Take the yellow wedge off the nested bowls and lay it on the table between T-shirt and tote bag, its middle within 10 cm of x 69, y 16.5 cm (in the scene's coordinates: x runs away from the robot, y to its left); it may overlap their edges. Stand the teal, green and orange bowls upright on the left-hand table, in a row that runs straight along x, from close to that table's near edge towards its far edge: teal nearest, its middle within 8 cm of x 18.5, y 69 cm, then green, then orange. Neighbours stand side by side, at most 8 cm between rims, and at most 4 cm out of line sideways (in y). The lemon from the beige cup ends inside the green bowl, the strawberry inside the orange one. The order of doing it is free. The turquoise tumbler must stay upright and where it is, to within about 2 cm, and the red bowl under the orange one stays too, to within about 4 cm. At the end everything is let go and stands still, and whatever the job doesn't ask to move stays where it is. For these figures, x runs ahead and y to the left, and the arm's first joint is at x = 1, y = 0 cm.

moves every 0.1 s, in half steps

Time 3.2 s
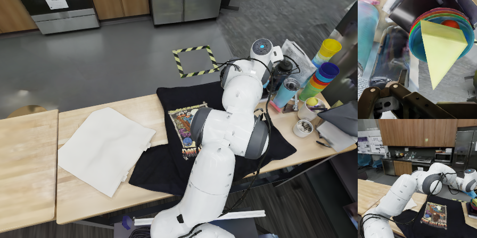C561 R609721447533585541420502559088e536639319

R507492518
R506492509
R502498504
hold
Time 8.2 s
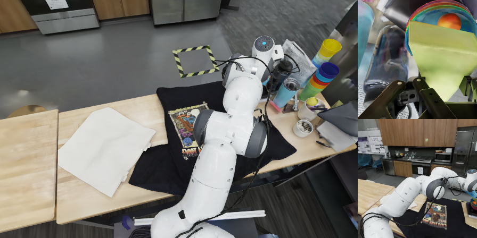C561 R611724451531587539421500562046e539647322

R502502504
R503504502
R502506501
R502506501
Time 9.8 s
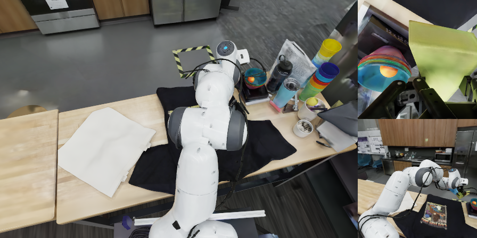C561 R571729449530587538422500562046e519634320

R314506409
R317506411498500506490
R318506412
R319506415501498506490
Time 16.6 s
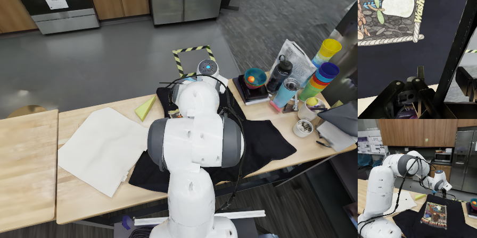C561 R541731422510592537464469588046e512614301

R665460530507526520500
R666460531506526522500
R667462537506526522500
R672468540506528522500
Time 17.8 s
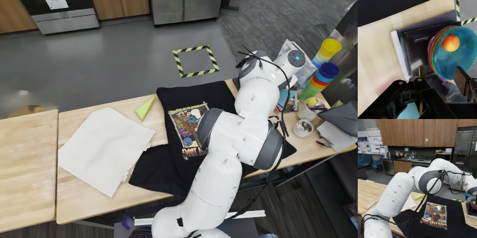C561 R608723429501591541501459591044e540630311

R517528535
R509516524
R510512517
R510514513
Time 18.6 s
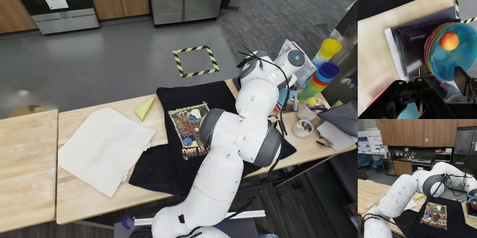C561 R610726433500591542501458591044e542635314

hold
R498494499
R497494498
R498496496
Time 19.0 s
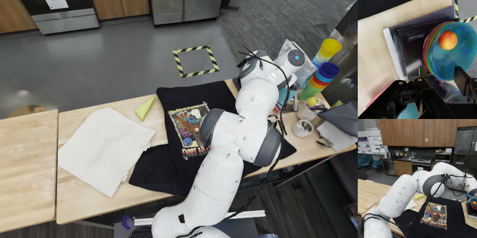C561 R610726433501591542502458591044e542636314

R496498495
R496498495
R496498495
R496498495
R496498495
R496498495
R496498495
R496498495
R498500496
R498500496
R498502496
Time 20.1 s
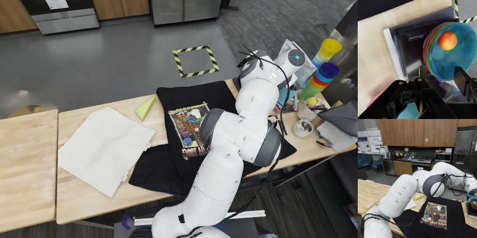C561 R610726433500591542502458591044e542635314

hold
hold
hold
hold
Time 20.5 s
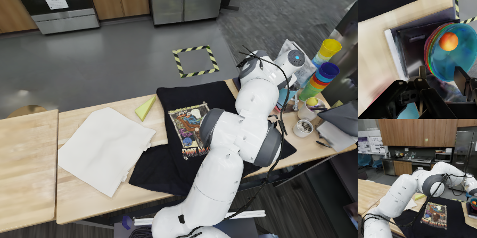C561 R609726433500591542502458591044e542635314

R501518506504500498500
R502536511507500498500
R504554518510500497500
R507566525512500497500
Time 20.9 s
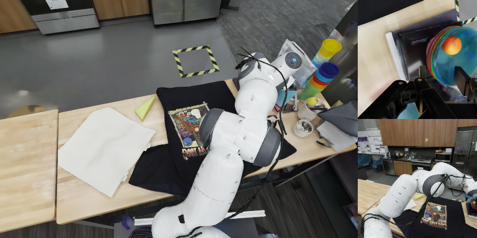C561 R608730433500591542502458591044e542636314

R511568528511498498500
R516566529511498498500
R519556529510498497500
R522548531510500497500
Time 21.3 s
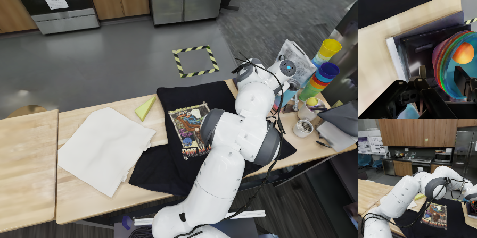C561 R607739434500590544502456590044e543639316

R522542534508500499500
R523540537508500499500
R524530535510500497500
R525522531508500496500
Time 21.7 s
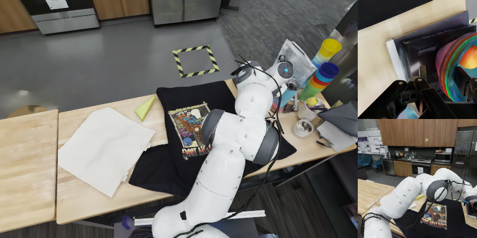C561 R607743435500590544502456590044e544642317

R524514528508500496500
R523508527507498498500
R521506526507498498500
R521508523507498498500
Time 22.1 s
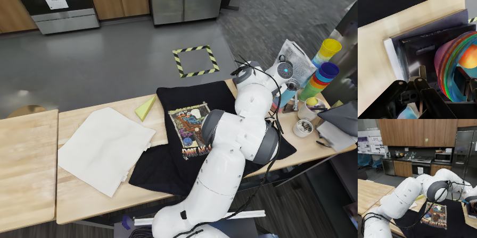C561 R607743436500590544502456590044e544644318

R517510520507500498500
R515506516
R509502512
R502496507
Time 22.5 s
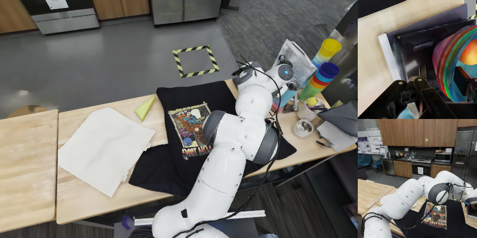C561 R610745438501589546502454589044e546647319

R498494503
R497494500
R497496498
R496498495
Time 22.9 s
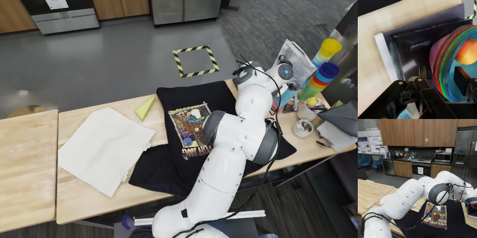C561 R610745439501588547501453588044e546647319

R496498495
R496498495
R496498495
R496500495
R496500495
R496500495
R496500495
R496500495
R496498495
R498498496
R498496496
hold
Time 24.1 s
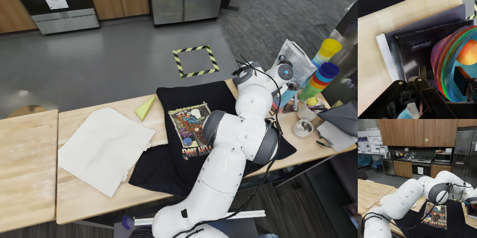C561 R609745438501588547502453588044e546646319

hold
R500500500500500500460
R500500500500500500460
R502502501500500500460
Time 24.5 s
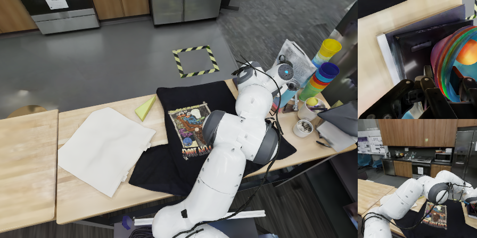C561 R609744438501588547502453588030e545646319

R502502501500500500470
R500500503500500500479
R500500503500500500489
hold
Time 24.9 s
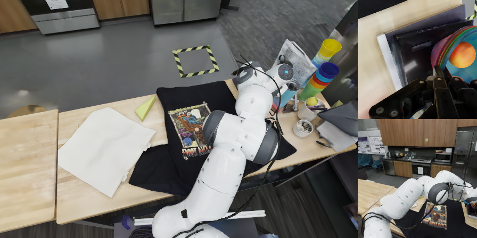C561 R609744438501588547502453588005e545646319

hold
R500480503
R500460503
R500434503
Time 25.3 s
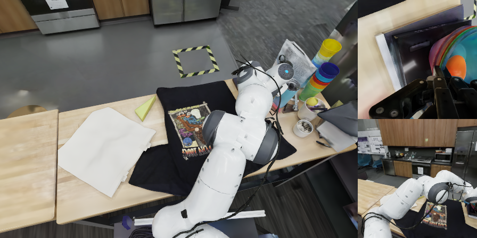C561 R609742439501588547501453588004e545645318

R502412501
R501408496
R500414490
R501442488493500502496
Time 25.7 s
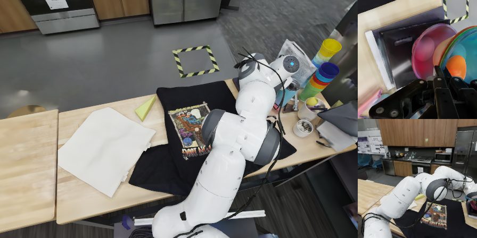C561 R609731440501587550501450587004e544641317

R501470486492500501496
R504492485492502501496
R504504485491502498496
R505506486491502498496
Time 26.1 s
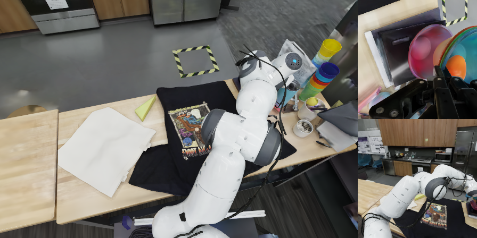C561 R609727440500587549501451587004e544639316

R504504488493502500496
R503500492494502501496
R502498494
R501496498
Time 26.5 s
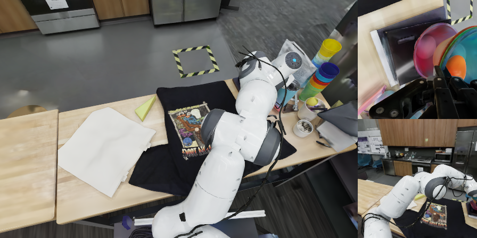C561 R610728438501588547502453588004e543639316

R500494500
R500496503
R500496503
hold
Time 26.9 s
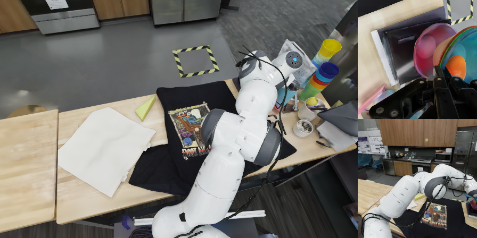C561 R609727438500588547502453588004e543638315

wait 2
R468502493500492500496
R433504483500486500496
R383504466501478498496
R345504450501470498496
R320502436504466498496
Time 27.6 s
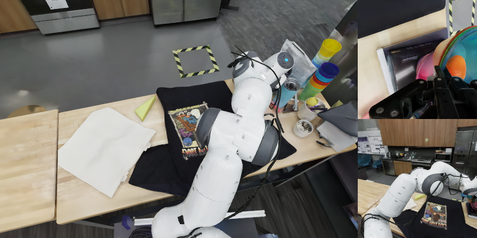C561 R595729437496589545493455589004e539633313

R308500427504464498496
R308500420504464498496
R310500416504464498496
R314498414505466496496
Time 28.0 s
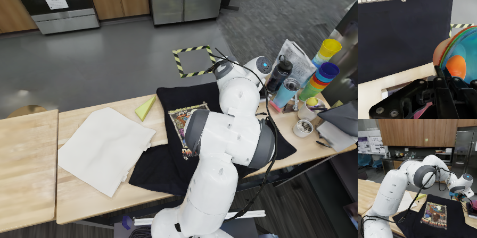C561 R566730429486589543478455587004e531622306

R318498417507466498496
R322498418507466498496
R324498419506466495496
R328498422506466495496
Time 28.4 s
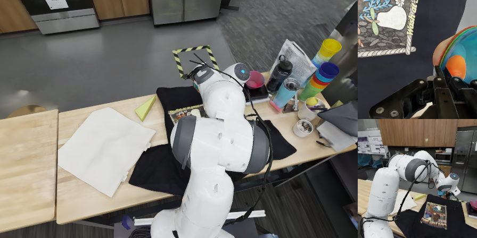C561 R538731420478589539463455581004e523614299

R329498425506466495496
R329498428508466496496
R332498430508468496496
R334498432508468496496
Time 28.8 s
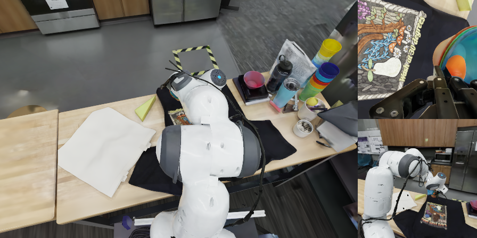C561 R510732410471589535449455573004e516610294

R336498436508468496496
R336498436508468496496
R337496438508468496496
R337498441510468497496
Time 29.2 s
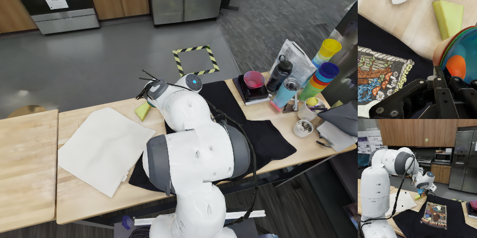C561 R482733401465589529437455563004e510607290

R337496444510468497496
R338498447510468497496
R338498447510468497496
R337498448510468497496
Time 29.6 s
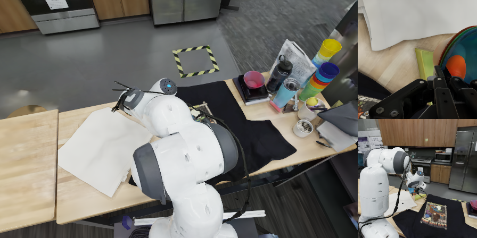C561 R459733393461589523428454552004e505607289

R337500451510468497496
R335504454508468499496
R331508459508470499496
R326510466507470500496
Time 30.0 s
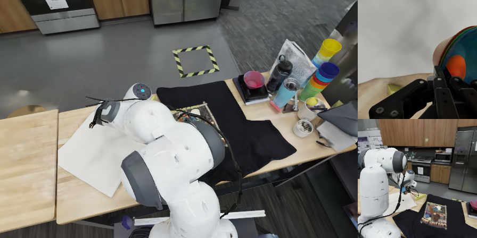C561 R433733382458589517419455537004e499607288

R321510472506470502496
R317510474505470504496
R315510477505472504496
R313510476505472504496
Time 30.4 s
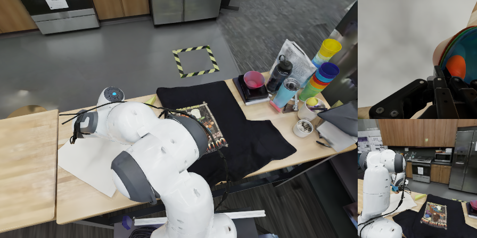C561 R407734373456589510413455522004e493611292

R311512476504470505496
R310512474502470504496
R310514474500468503496
R312518475500470503496
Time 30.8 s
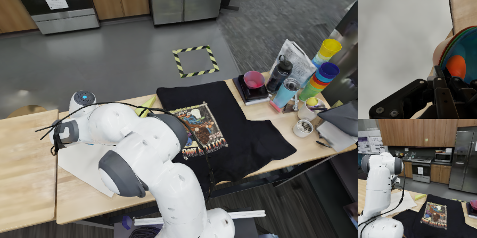C561 R377734363455589502411455504004e482619297

R312524478499470504496
R324546482499476504496
R336568486499480504496
R363594493500486503496
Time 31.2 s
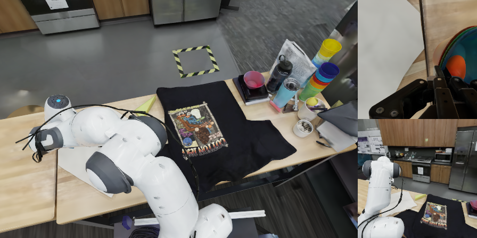C561 R354739356455589495411454492004e470629301

R382614497500492503496
R414608506
R436594512
R457568521
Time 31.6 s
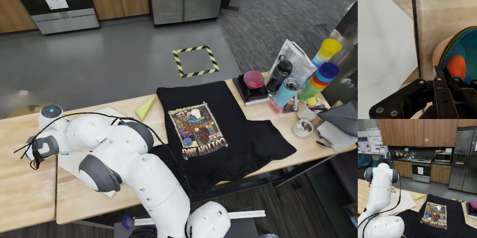C561 R344754353456590492411455489004e461642304

R469546525504504505496
R477526525504504505496
R480518520504502505496
R484518515504502505496
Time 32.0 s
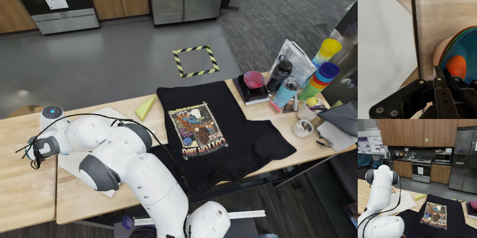C561 R342757354455589493411455490004e459646305

R485516514
R488516513
R489516512
R489516512
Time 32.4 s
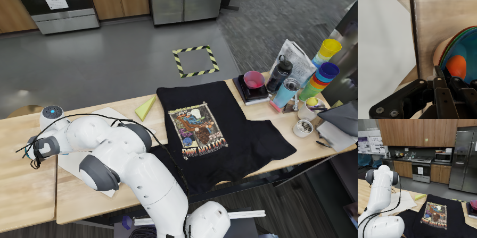C561 R341757355455589493412454490004e459647305

R492516507
R494516505
R495516504
R498510503502500501520
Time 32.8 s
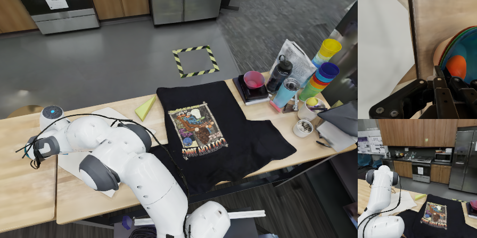C561 R341757355454589494412454490005e458647305

R502502501502500501520
R503502500502500501519
R503502500502500501515
R504490501502500501506
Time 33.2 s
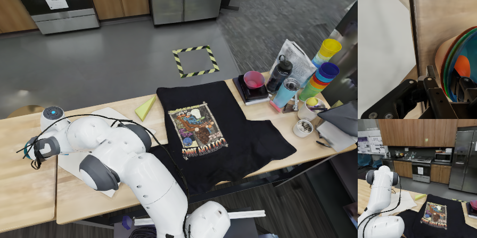C561 R341758355454589494412453490024e458648305

R507478500
R506476502
R507476500
R507478500
R508478499
R508478499
R508480499
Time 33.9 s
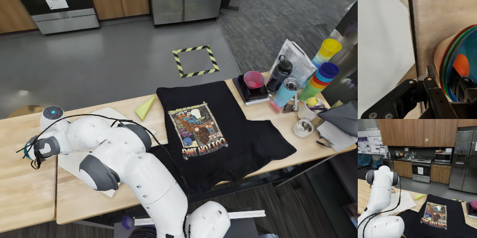C561 R340757356453588494412453490024e458648305

R510482497
R511488496
R512494494
R510500493
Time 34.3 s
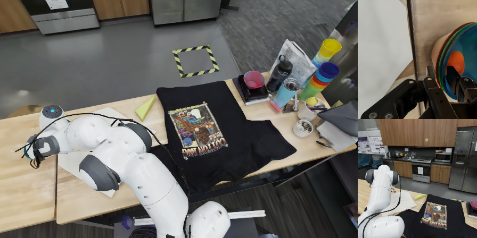C561 R341755356453588495412453490024e459646305

R506502492
R502502494
hold
hold
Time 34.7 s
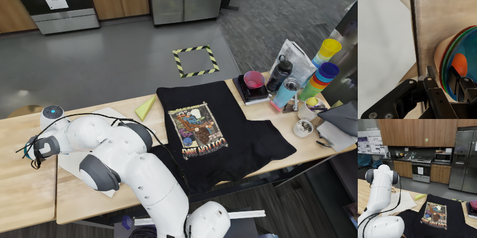C561 R342755355454589495412454490024e459645305

R496498499
R496498499
R494498501
R496498502
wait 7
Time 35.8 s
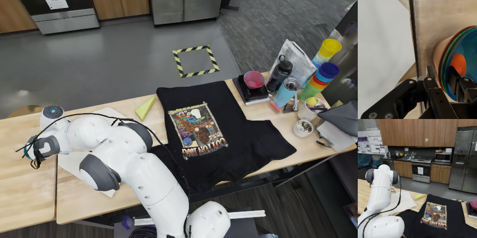C561 R342755355454588494412453490024e460645305

R497500500500500500476
R497500500500500500476
R497502500500500500480
R497502500500500500489
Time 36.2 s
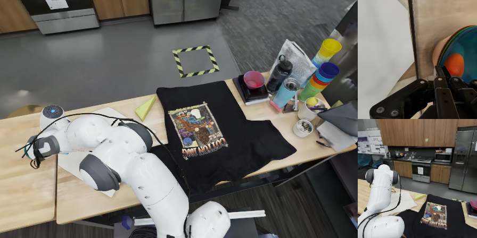C561 R342755356453588494412453490003e460645305

hold
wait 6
R500478500
R499452502
R502412491500498500498
